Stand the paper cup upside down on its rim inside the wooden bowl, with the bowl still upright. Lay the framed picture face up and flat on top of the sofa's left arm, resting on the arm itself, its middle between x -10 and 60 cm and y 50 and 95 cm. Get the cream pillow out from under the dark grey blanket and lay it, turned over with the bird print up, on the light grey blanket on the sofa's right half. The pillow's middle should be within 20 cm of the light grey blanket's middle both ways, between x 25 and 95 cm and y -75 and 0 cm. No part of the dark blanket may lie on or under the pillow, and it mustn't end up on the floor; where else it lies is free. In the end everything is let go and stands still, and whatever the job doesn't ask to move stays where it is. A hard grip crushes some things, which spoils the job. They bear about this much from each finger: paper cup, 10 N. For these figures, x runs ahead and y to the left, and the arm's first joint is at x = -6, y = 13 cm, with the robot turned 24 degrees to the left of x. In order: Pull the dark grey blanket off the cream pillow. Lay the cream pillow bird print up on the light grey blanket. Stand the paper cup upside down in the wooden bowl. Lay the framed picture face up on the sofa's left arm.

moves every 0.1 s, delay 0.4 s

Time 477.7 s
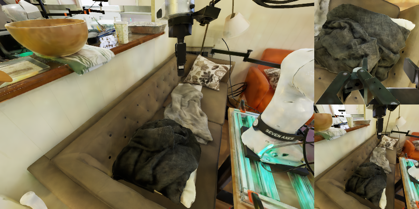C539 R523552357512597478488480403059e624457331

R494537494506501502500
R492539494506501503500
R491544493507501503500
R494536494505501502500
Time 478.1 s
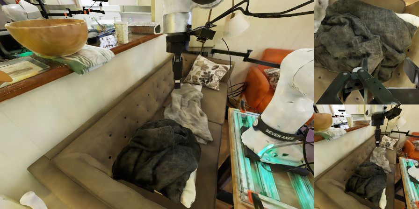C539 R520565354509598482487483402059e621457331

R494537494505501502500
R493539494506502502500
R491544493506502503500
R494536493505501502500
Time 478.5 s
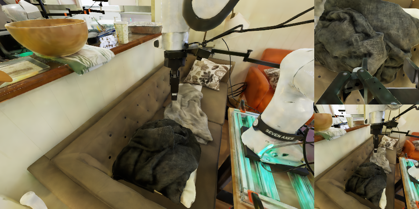C539 R518575352507599486488487402059e618457332

R493538493505501502500
R492539494506501503500
R491544493506501503500
R493536493505501502500
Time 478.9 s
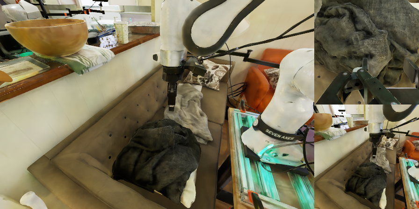C539 R517586350505599490488490401059e612457333

R493538493504501502500
R492540494504501502500
R493540494504501502500
R494545494503501502500
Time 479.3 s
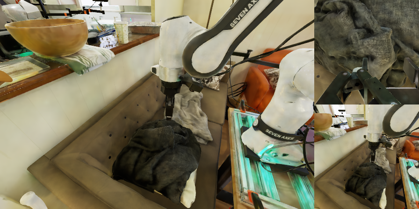C539 R515599348503600495488495401059e602458334

R495548494502502502500
R496538496
R497536497
R497532499
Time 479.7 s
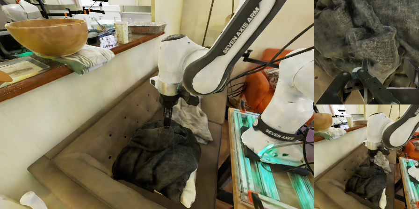C539 R513610347501600498488498401059e592461336

R495529500
R494521501
R493519502
R493516502
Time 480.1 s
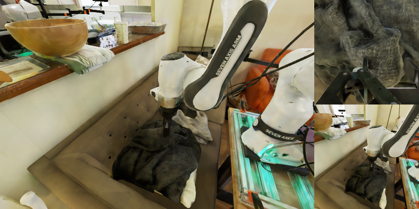C539 R513622345501600499488499401059e582465339

R493515502
R494514502
R494513501
R494512501
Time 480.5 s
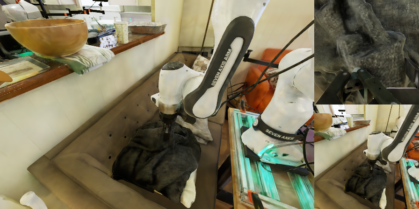C539 R514628345501600499487499401059e576468340

R494511501
R494511502
R494508502502501501460
R494505502502501501460
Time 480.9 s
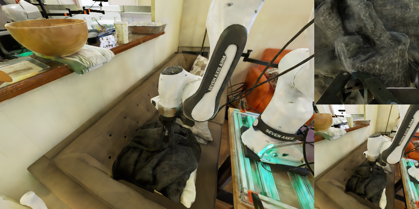C539 R513632345501600499487499401059e572470340

R494503501501501501460
R494501501501501501460
R495501501501501501464
R495500501501500501474
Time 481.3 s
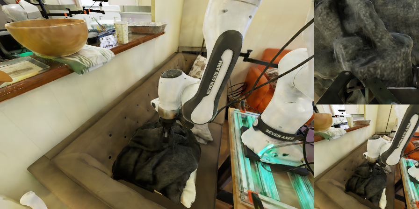C539 R513634345501600499487499401055e570472341

R496500502501500500484
R497500502500500500489
R497500501500500500489
R498499501500500500489
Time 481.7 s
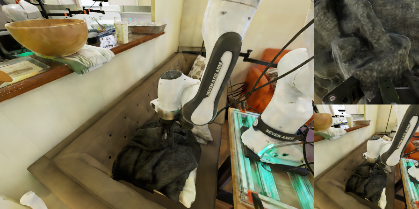C539 R513635345501600499487500401013e569472340

hold
hold
hold
hold
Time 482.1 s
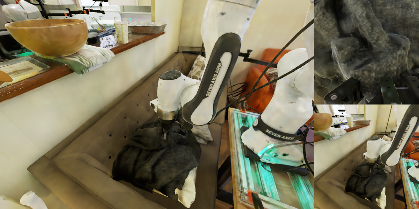C539 R512635345500600500487500401011e568473340

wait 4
R498476499
R496452499
R494429499
R494412499
R497426499
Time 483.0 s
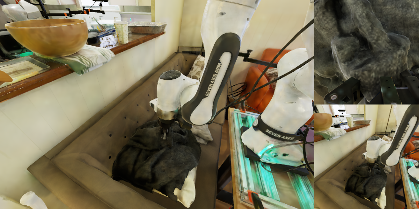C539 R512635346500600500487500401011e569472340

R499422499
R501421498
R501415498
R499408498
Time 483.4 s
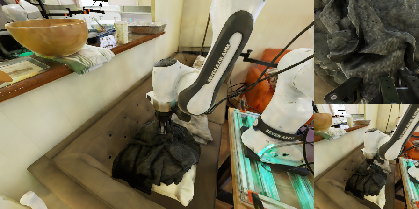C539 R509622346502600501486501401011e578467338

R500428498498498502490
R498430496498498503490
R496431495498498502490
R486429494498498503490
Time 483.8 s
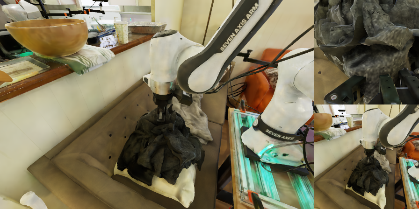C539 R507602346502600501486502401010e594460335

R477426492498498504490
R465430490498497505490
R456437488498497506490
R452450487498496506490
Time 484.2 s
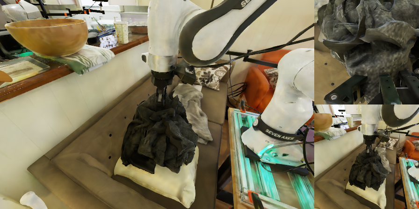C539 R505583347501600502485502401010e606457333

R451462486497497505490
R450471486497497504490
R461481488497497503490
R460482488497498503490
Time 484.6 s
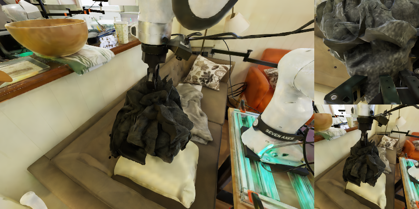C539 R497567346497600503486502401010e610457332

R458480487498498504490
R453476486498497504490
R460478487498498504490
R458478488498498504490
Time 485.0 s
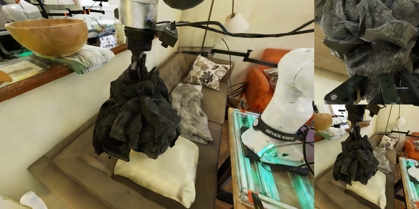C539 R484557345491600503488502401010e605457332

R456478489499498504490
R452476489499498505490
R460479490499499504490
R457481490500499504490
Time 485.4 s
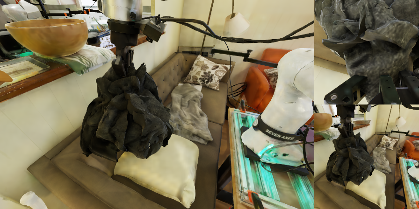C539 R472553343487599502490501401010e597459333

R454484491500499505490
R451485491500498505490
R447491491500498506490
R445497491500498507490
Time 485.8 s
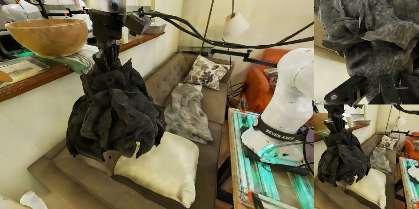C539 R461549341483598501491500400010e591461334

R447501492500498507490
R447509493500498508490
R448514493500499508490
R449517494500499508490
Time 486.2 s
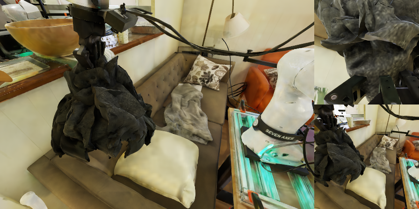C539 R450547340479598502492500400010e583464335

R451521494500499508490
R452524495500498509490
R453525496500498509490
R462518496500499508490
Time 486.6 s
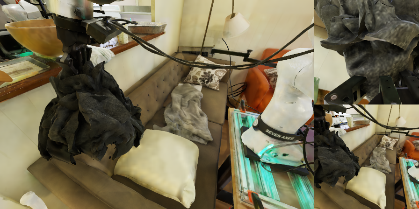C539 R437552339474596502494500400010e573469336

R462518497500499507490
R461520498500499508490
R458524499500499508490
R465520500500499507490
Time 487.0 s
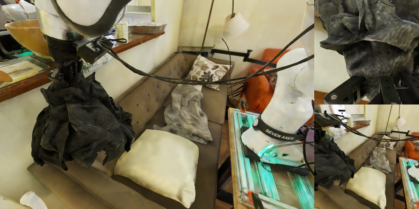C539 R428560338469595502495500400010e565475337

R465525500501499507490
R465529500501499506490
R467528500501499506490
R468534500501500506490
